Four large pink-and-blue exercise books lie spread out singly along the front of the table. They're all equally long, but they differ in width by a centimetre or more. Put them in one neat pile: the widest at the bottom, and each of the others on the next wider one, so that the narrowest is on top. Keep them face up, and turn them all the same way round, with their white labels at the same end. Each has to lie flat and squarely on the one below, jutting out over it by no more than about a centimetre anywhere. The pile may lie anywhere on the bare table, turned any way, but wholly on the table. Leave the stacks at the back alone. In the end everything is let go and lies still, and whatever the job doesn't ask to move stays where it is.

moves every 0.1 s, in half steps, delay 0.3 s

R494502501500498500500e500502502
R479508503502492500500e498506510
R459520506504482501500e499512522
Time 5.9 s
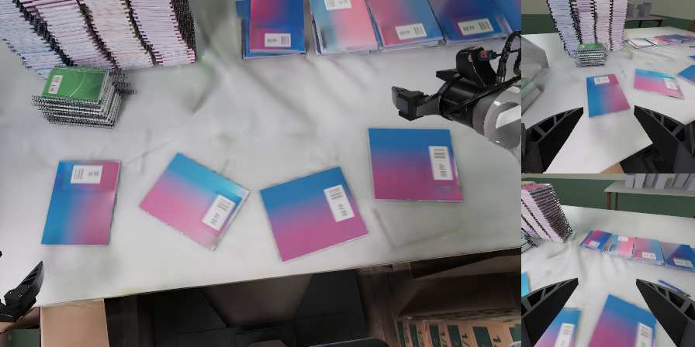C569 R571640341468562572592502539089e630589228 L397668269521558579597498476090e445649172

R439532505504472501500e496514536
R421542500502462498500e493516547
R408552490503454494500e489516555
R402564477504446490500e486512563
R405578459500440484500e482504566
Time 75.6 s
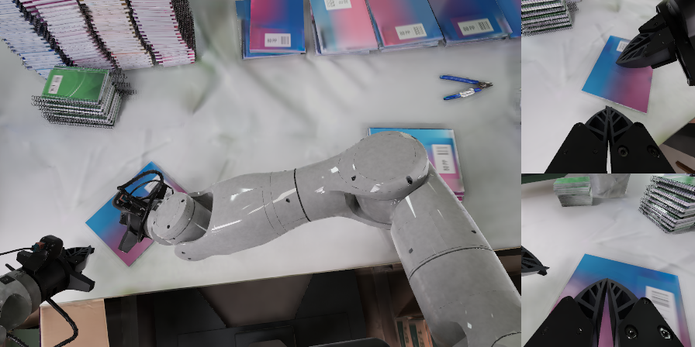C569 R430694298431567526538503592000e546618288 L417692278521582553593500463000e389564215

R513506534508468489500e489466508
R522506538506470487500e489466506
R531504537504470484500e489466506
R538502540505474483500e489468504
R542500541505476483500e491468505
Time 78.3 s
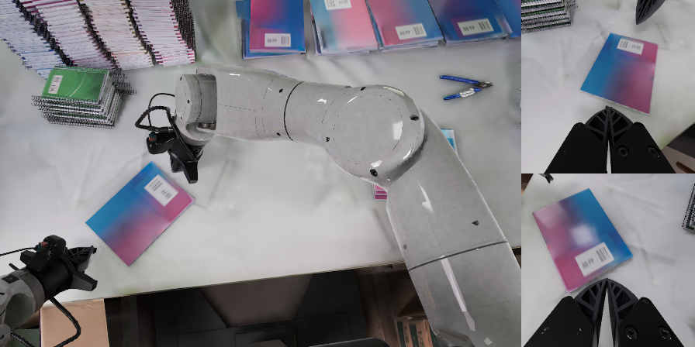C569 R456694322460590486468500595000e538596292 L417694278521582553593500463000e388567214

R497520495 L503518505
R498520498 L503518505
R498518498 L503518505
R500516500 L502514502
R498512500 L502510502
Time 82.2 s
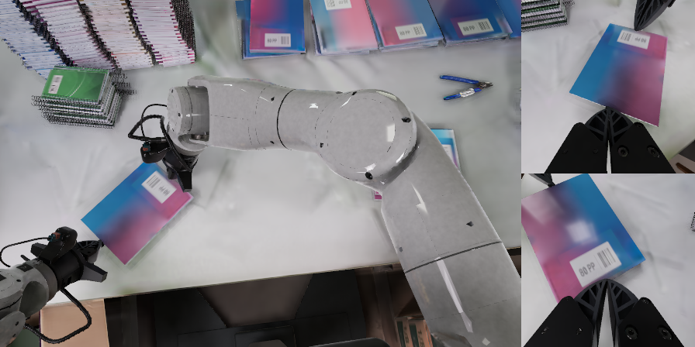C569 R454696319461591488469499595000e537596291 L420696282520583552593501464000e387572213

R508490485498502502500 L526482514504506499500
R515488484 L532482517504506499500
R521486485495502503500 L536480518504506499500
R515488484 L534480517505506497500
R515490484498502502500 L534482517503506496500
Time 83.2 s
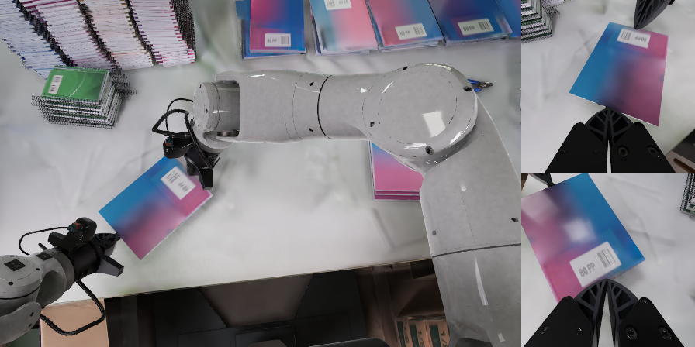C569 R466692320461592491475499597000e549590294 L430692285523584550590501457000e387573212

R521494481498502502500 L540486514503506496500
R517494482 L536486516503506496500
R517496482495502503500 L538486516505506497500
R517498482 L538488516505506497500
R519498483496502501500 L540488514505506497500
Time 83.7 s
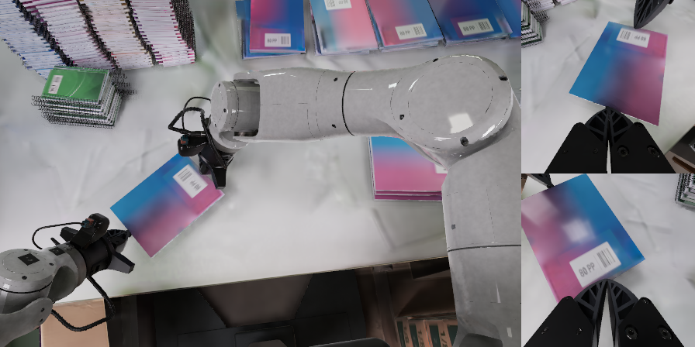C569 R473691320460591493479498598000e556587295 L436691286525584549589501454000e386577211

R515496482 L536488514505504497500
R515496482495502503500 L538488514505504495500
R517498482 L540488516505506495500
R519498483495502503500 L540486514503506494500
R515496482 L538486514503504494500
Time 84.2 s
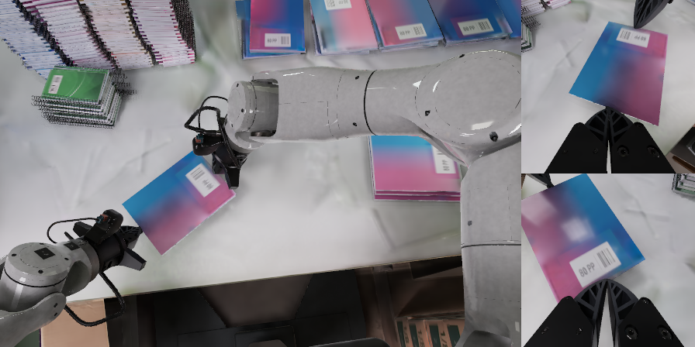C569 R479690320460592494483499599000e563586295 L441691287526584548587501451000e385585208

R515496482498502502500 L538486516505504497500
R517496484 L540486518505506497500
R521498483495502503500 L542484519505506495500
R517498484 L538484516505504493500
R515498482497500504500 L538486514505504495500
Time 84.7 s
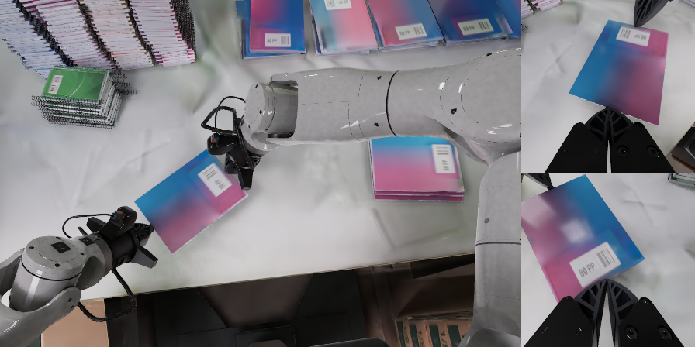C569 R486690320460592496487499599000e569585294 L447691289527584546585501447000e386597203

R515496482497500504500 L539488512505506497500
R519496483497502504500 L543486513505506495500
R513496484 L539486512503504494500
R513496484495500503500 L541486512503504494500
R515496484495502503500 L543486513503506494500
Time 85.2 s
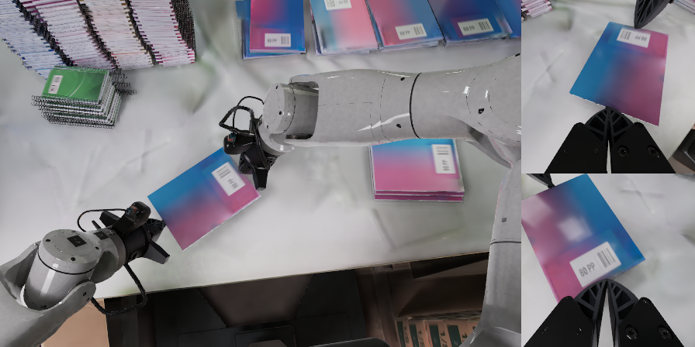C569 R494690321459591497491499600000e575583293 L453691291529584546583502444000e388609201

R517496482 L543488513503506494500
R513496482497500504500 L539488512503506494500
R513496482497500504500 L539488512503506494500e503514519
R515496482497500504500 L541488512503506496500e503514523
R515496482497502504500 L540488514505506497500
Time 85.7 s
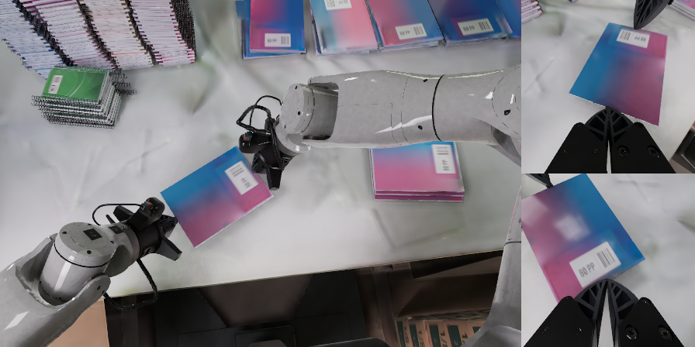C569 R501690321460591499495499600000e581582291 L459690293531584545581501441000e391616202

R511496483 L536488514505504495500
R511496481495500503500 L537490510503504494500
R513496482495500503500 L539490510503506496500
R517496482497500504500 L543490511503506494500e506514527
R513496482497500504500 L539490510503506494500e502506529
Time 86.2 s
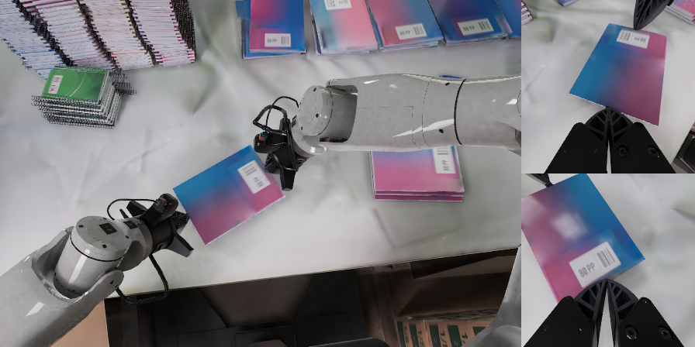C569 R508691321460592501498499600000e586582289 L465690294533583544579501438000e392621206

R511496483497500506500 L537488512503506496500
R511496483497500506500 L538488514503504496500
R517496484497502504500 L543488513503504494500
R511496483 L539488510503506494500e504504529
R511496483497500504500 L539490510503506494500e501498535
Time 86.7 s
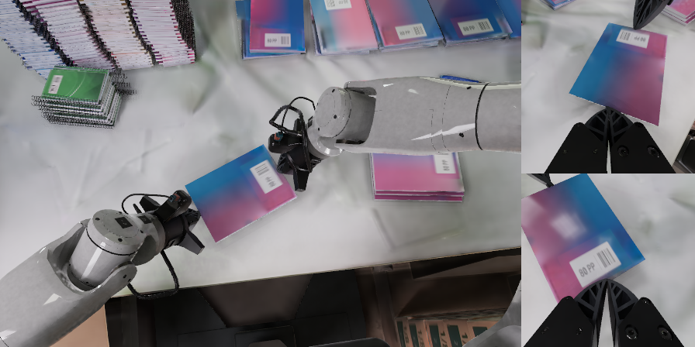C569 R514691321460591502502499600000e591581286 L471690296535584543576502435000e394624211

R513494484497502504500 L539488512503506496500
R515494484 L541488512503506496500
R511496483497500504500 L541488510503506494500
R511496483495500503500 L541490508503506494500e505502531
R513496484495502505500 L541490508501506496500e504500537
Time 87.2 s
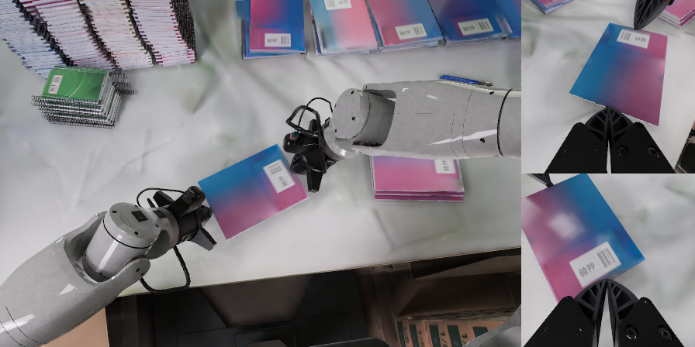C569 R522690321460592504506498600000e596580283 L477690298536583541574501433000e395626217

R514496486497502506500 L543488511503506496500
R510496485 L539488512503506496500
R511496483497500504500 L541490508501506494500
R513494484 L543490509501506494500e507498535
R515496484497502504500 L545490507503506496500e506494541
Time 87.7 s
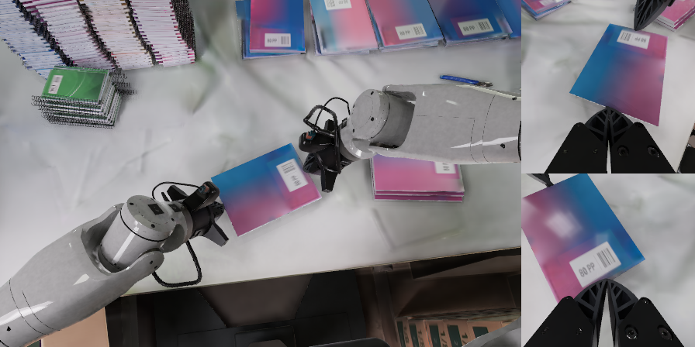C569 R529691321460591505510499600000e601580280 L483690300538583540571502430000e397628223

R508496485 L539488510503506496500
R510496485497502504500 L541486510503506494500
R512496486 L543488509501506494500
R514496486497500506500 L546490505501508496500e513500536
R510496485497502506500 L542490504503506496500e511494536
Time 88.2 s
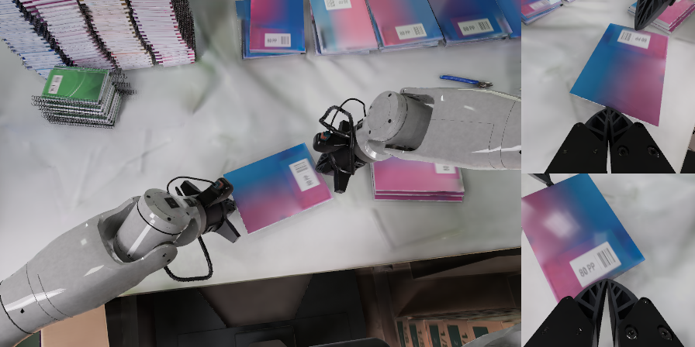C569 R535691321461592507513498599000e605580277 L489690301539583539569501428000e399628230

R510494487 L541488508503506496500
R512494488497500504500 L543488509501506494500
R514496486497502504500 L545490507501508494500
R510496487 L542490504501506496500
R510496487497502506500 L542490504501506496500
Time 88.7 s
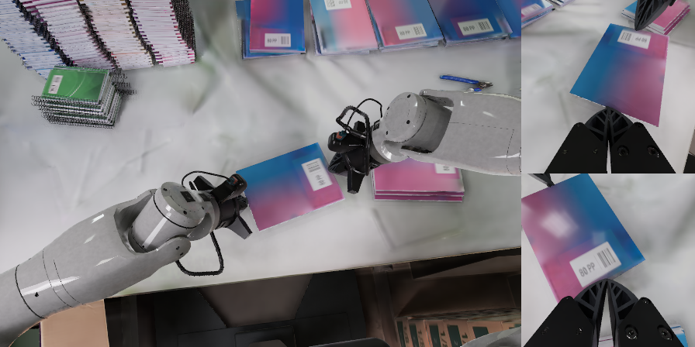C569 R542691321461592508517499599000e609580273 L495690303540583537566501425000e402629236

R512496488 L546490505501506494500e518502529
R514496488499502504500 L548490505501508494500e517500531
R509494491 L543488507503508496500
R510494489499502504500 L544488505503506496500
R512496488 L546490503501506496500
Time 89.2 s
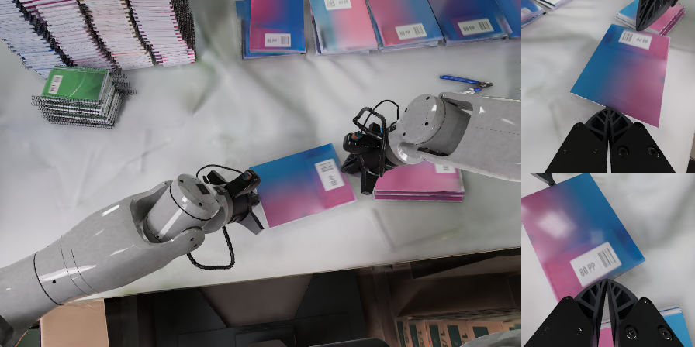C569 R549691321461592509520499598000e613580269 L502690305542583536563501423000e406630241

R512496488497502506500 L546490503501508494500
R508496489497502506500 L542490502501508494500
R511494492 L544488503501506494500
R513494492499502504500 L548488503501506496500
R515496492 L550490504501508496500
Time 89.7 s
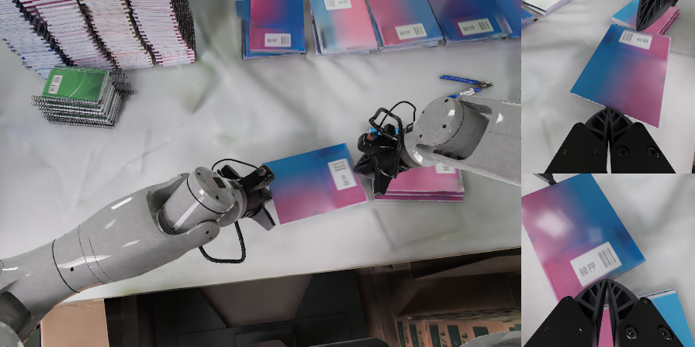C569 R556691320461592511524499597000e616580265 L508690307543583534560502420000e410631246

R511496492499502504500 L546490501501508494500
R509494491497502506500 L544490501501506494500
R511494494497502506500 L548488501499506494500
R515496494499502504500 L550488502499508496500e526496528
R511496494499502504500 L547488499501508496500
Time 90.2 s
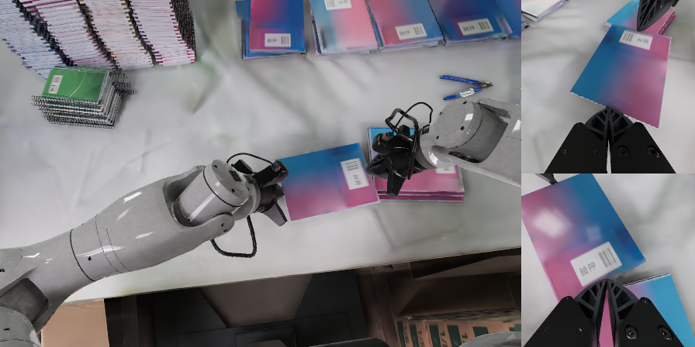C569 R563691320462592512528499596000e619581260 L514690309544583533557502418000e415632250

R511494494499502506500 L546488501501508494500
R513494494499502506500 L548490501501508494500
R515496494499502504500 L550488502501508494500
R511496494499502504500 L547488499501506494500
R511496494499502504500 L547488499501506494500
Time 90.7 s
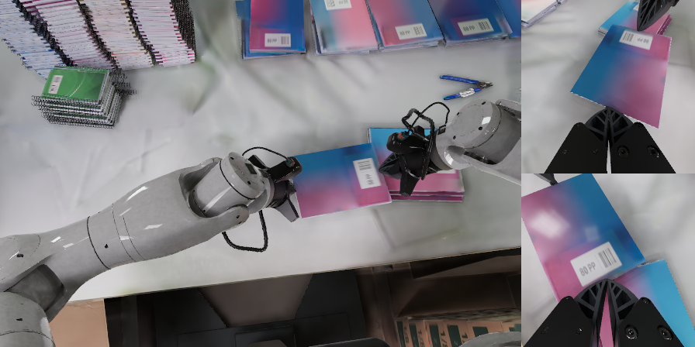C569 R570691320462592513531499595000e622582256 L520690311546583531554502416000e420632255

R513496494499502506500 L549490499501508496500
R515496494499504506500 L550490502499508496500
R511494494 L547488499499508496500
R511494494499502504500 L547488499501508494500
R513496496499502504500 L549490497501508494500
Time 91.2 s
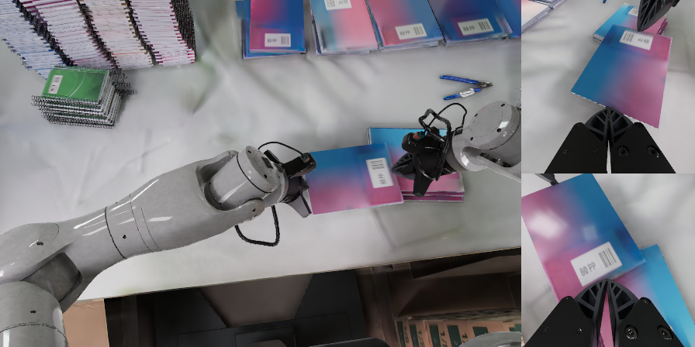C569 R577691320462592515535499594000e624584252 L527690313547583529551502414000e425632259

R515496494499504504500 L551490498499508494500
R511496496 L547488497499508496500
R511496496499502504500 L547488499501508496500
R513496496499502504500 L549488497501508496500e533508509
R515496494499504506500 L551488498501508494500e535508508
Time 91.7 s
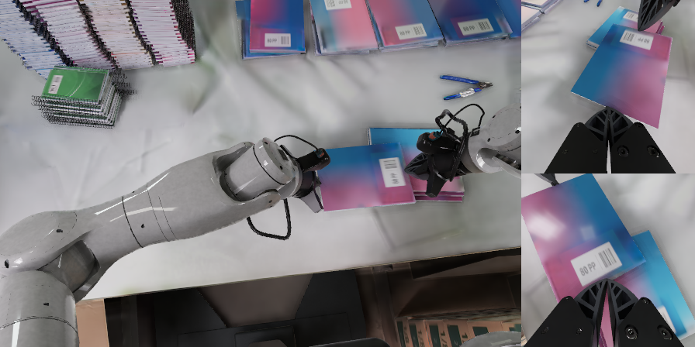C569 R584691320463592516539499592000e626586248 L534690315548583527547501412000e430631263

R513496496 L549490496499506494500
R513496496499502504500 L549490496499506494500
R515496496499502504500 L549488497499508494500
R515498496499504504500 L551488498499508494500
R512498498 L547488497501508496500
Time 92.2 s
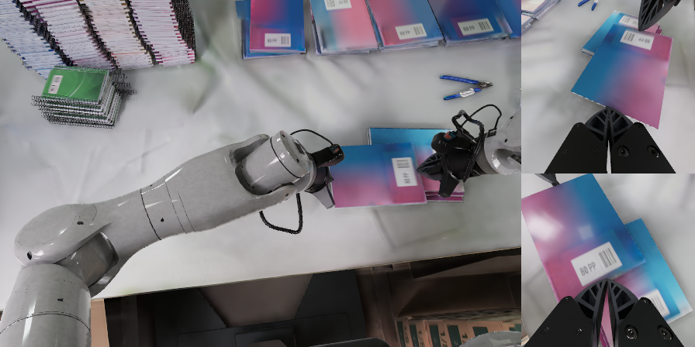C569 R590691320464591517542500591000e627588244 L540690317549583526544502410000e437631266

R513498496499502504500 L547488495501508496500
R513496496501502504500 L547488495501508496500e534506503
R510496498501504504500 L547490495501508494500e532508501
R509496497 L544490493497506493500
R504496499 L540490492499506494500
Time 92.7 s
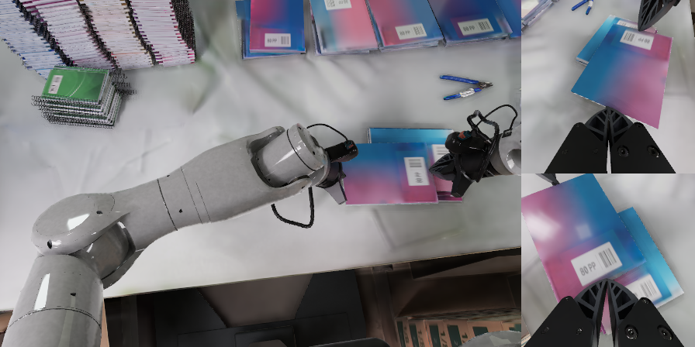C569 R597691320464592518545499589000e628590241 L547690319550584524540502409000e443629269

R502496500499502504500 L538488492501506496500
R502496498 L536490491499506496500
R500496498 L536490491499506496500e525508498
R500496500501500504500 L536490491499506496500e523510495
R500494500 L536490487497504493500
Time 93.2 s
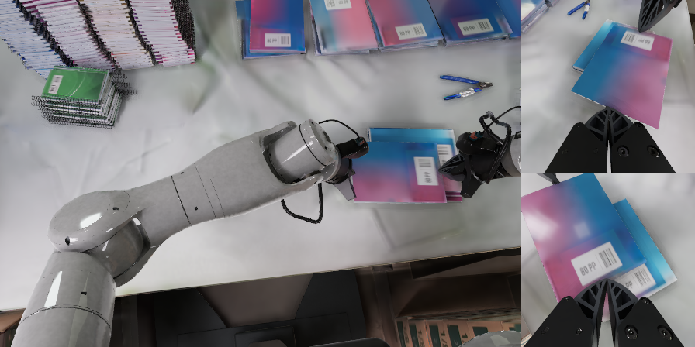C569 R602691320465592519548500588000e629591239 L552690320551583522538502408000e448629270

R498494500 L534490487499504494500
R496494501501500504500 L532490489499504494500
R496496501 L530490488499506496500
R496496499 L530490488499506496500
R492496499 L528490488501504496500e515510494
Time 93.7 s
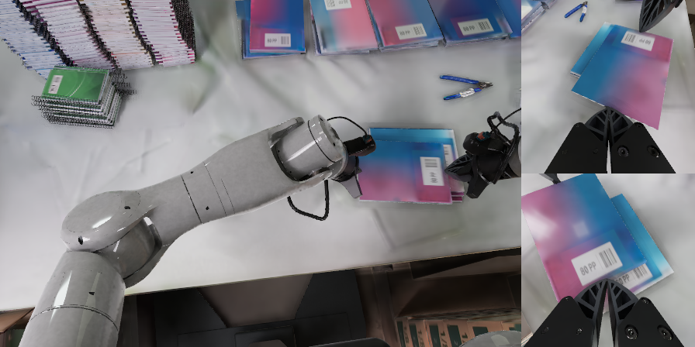C569 R605691319465592520549500587000e629592238 L555690321551583522537502407000e451630270

R492496499499500504500 L526490488501504494500e515512492
R494496499 L529490484497504493500
R496496499 L530490487497506493500
R496496499501500504500 L530490490499506496500
R494496499 L528490490501504496500
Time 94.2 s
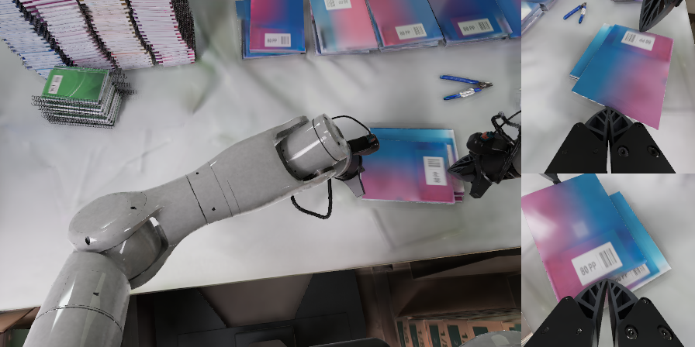C569 R606691320465592520550500587000e629592238 L556690321551583522536502407000e453630270

R494496499 L530490488499504496500e519508495
R494494501501500504500 L530490488499506496500
R496494499 L530490487497504493500
R492494501 L526490486499504494500
R490496500 L525490486499504496500
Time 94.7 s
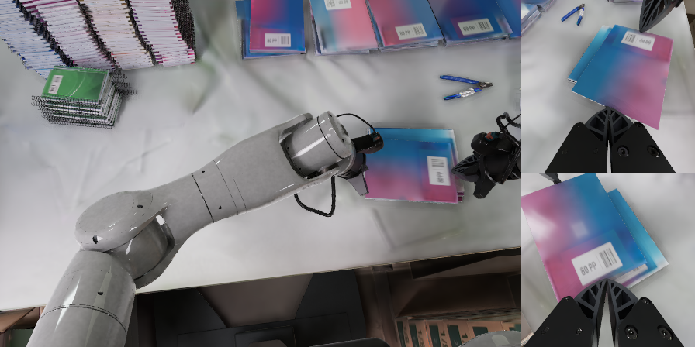C569 R608691319465591521551500586000e629593237 L558690322551583521535502406000e456630270

R488496500 L523490485499504496500
R488496500 L521490485499504496500
R486496500 L521490485499504496500
R486496500 L521490485499504496500
R486496500 L521490485499504496500
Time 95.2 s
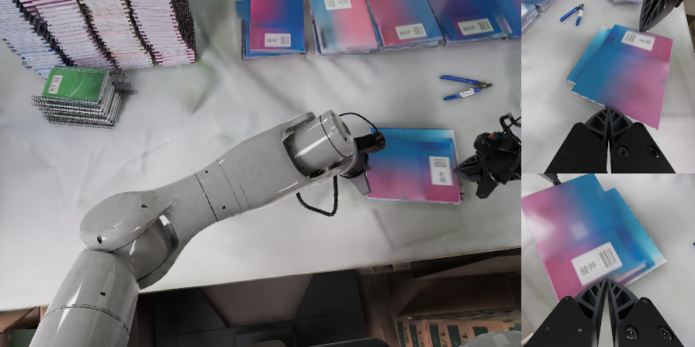C569 R609691319465591521551499586000e629594236 L559690322551583520534502406000e457630270

R486496500 L521490485499504496500
R486496500 L521490485499504496500
R486496500 L521490485499504496500
R486496500 L521490485499504496500
R486496500 L521490485499504496500
R486496500 L521490485499504496500
R486496500 L521490485499504496500
R490496500 L525490486499504496500
R492496501499500504500 L526490486499506496500
R494496499 L528490486499506496500
R494496499 L530490488501506494500
R492498499 L528490488501504494500
R490498498 L523490485
R488496498 L523490485e511508494
R486496498 L521490485e511508494
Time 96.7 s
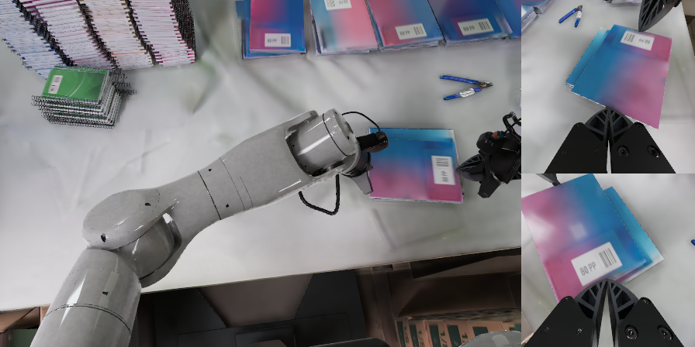C569 R611691320466591522552500585000e629593237 L561690323552583520533502406000e458630270

R488496498 L523490483497504495500
R488496498 L521490483497504495500
R486496500 L520490487499504496500
R486496500 L520488487499504496500
R486496500 L520488487499504496500
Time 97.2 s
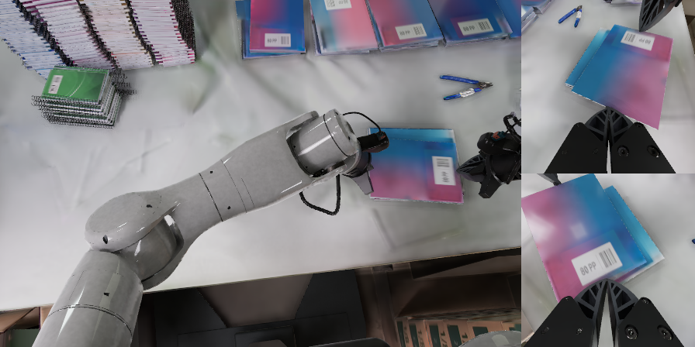C569 R611691319465591521552500585000e629593237 L561691323552583520533502406000e459630270

R486496500 L520490487
R486496500 L521490485
R486496500 L521490485
R486496500 L521490485
R486496500 L521490485
R486496500 L521490485
R487496504 L522492489
R489498508 L523492493
R492498515 L525492498499502496500
R494500515 L527492498
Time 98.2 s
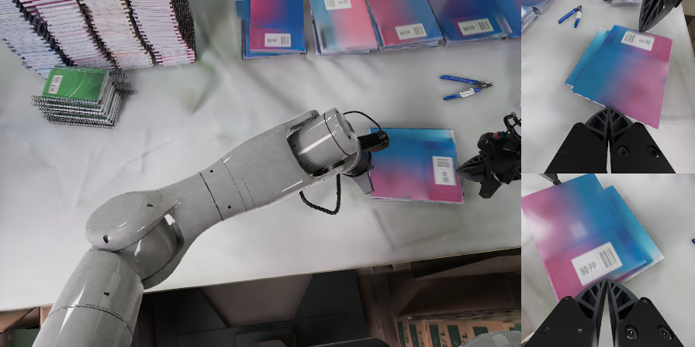C569 R611691319465591521552500585000e629593237 L561690323552583520533502406000e459630270

R495500517 L529492498
R495500517500496502500 L530492501501502494500e523506493
R495500517 L530494501e526508492
R495500517 L531496497497502493500
R495500519502496502500 L529494498497502495500
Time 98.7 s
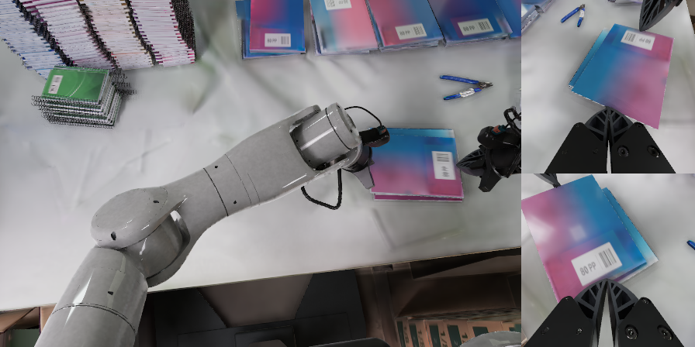C569 R612691323465591521552500585000e628589243 L562691326551583520534502406000e461629270

R494498523 L528492502
R495500521 L528492502499502494500
R495502521500496502500 L528496502
R492508515 L527502496
R490512511 L523506493500502498500e522510489
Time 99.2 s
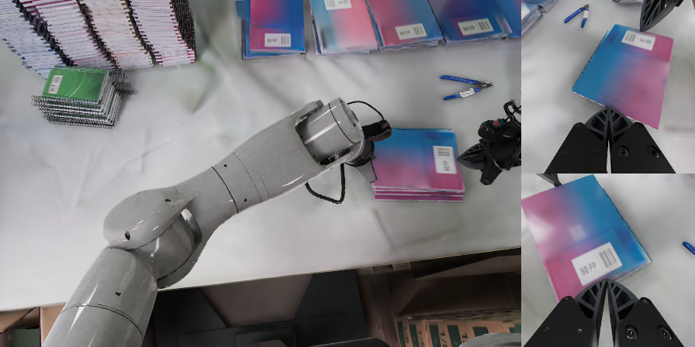C569 R614692327465591521551500586000e625586251 L564692330551583521536501407000e466629270

R489510506 L522504489e518514487
R489506506 L523502483497502493500
R495500505 L513500484497504493500
R503498505 L504500484499504496500
R510498504 L496498487
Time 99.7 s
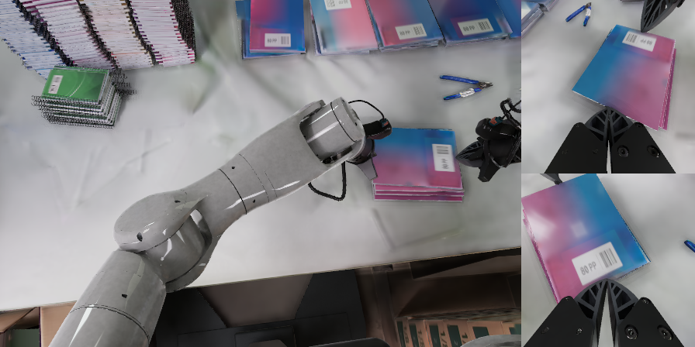C569 R615695329465591520550500587000e622586256 L565695332551583522536502407000e469629269

R517498505 L487500492
R522498501 L480502497
R526498500 L476504498e483516491
R522498499 L480502497e485516490
R520498501 L484502498
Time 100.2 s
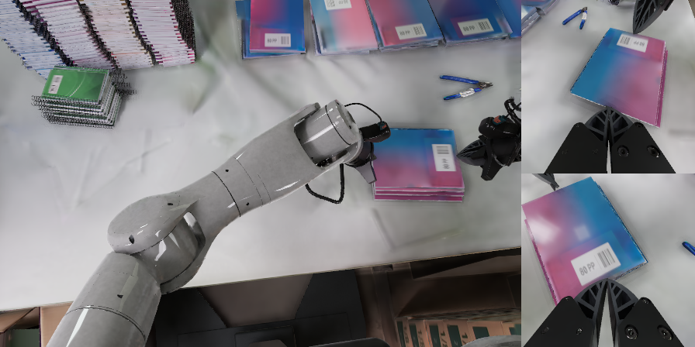C569 R616695330462590520549501587000e622587258 L564694330554582520534501406000e466631269

R516494500 L486498498
R512490500 L488496500
R510486500500500498540 L494488501498498500540
R509484497500500500540 L494486501498498500540
R505482497500500500540 L496482501500498500540
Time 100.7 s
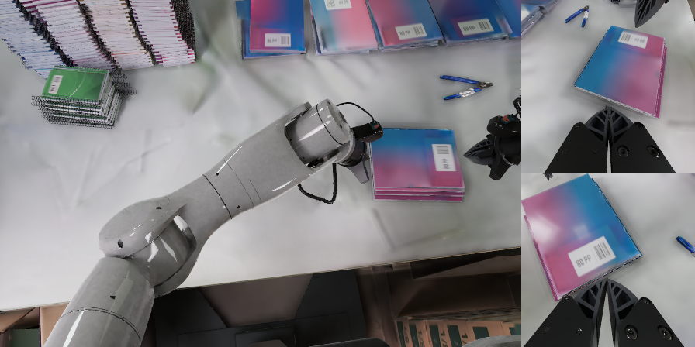C569 R619694330462591520548501587000e622587258 L561693329554582520534501406000e463633268

R507482497500502498540 L496482501500500502540
R505482497500502500540 L496482501500500502540
R505482497500502500534 L495480503500500500532
R511484496500502498518 L492482501500498500516
R513484496500500500507 L488482502500498502505
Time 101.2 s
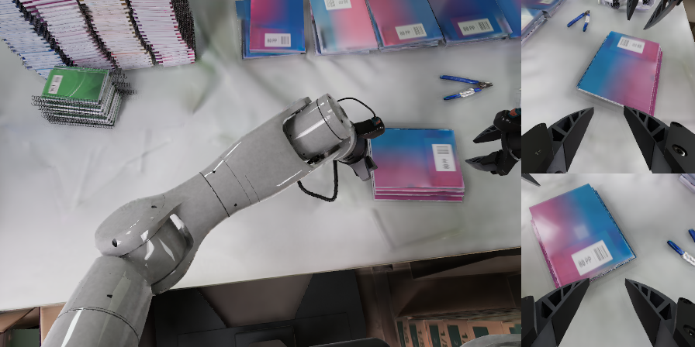C569 R619689331463591520548500588064e623586255 L561689329554582520534500406066e462632268

R515484496 L486484502
R520484499 L483484503
R524486500 L479486503
R527488498 L480486501
R519492497 L486494502
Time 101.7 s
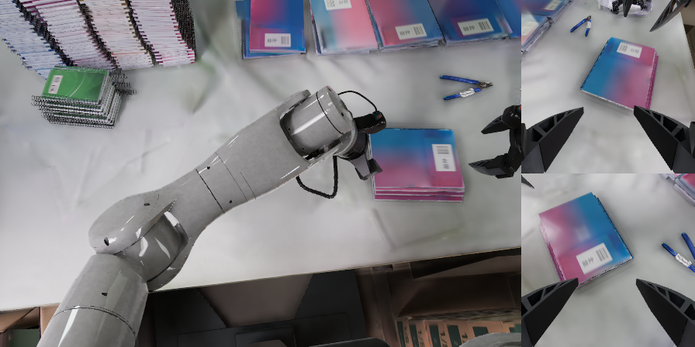C569 R620684330462590520548501588089e624585253 L559684329554582520534500406089e460631269

R512498498 L491500503
R509502497 L494502501
R507504497 L496502501
R507504497 L496502499
R507502497
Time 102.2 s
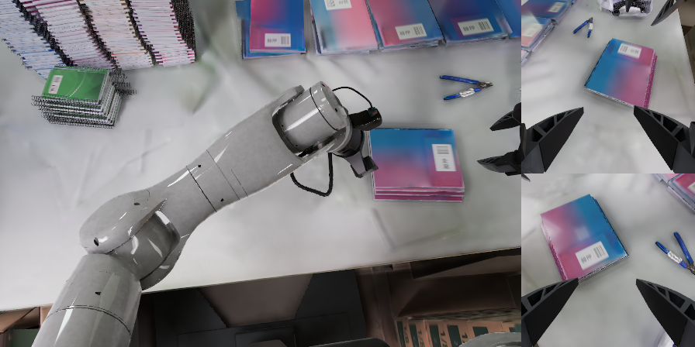C569 R623682331462590520548500588089e624585252 L557681329553582520534500406089e457631270

R507502497
R504502499
hold
hold
hold
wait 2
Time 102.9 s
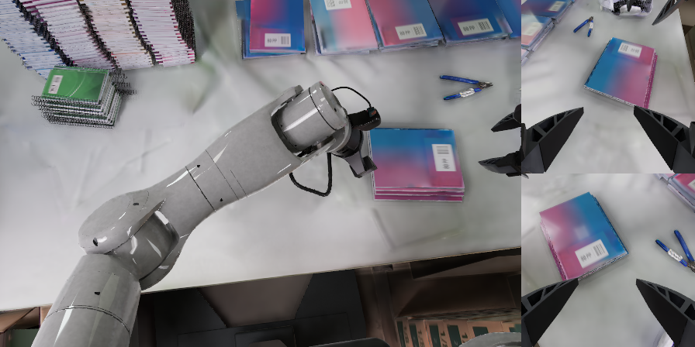C569 R624682330463590520548500588089e624585252 L556682329553582520535500406089e457631269

hold
hold
hold
hold
hold
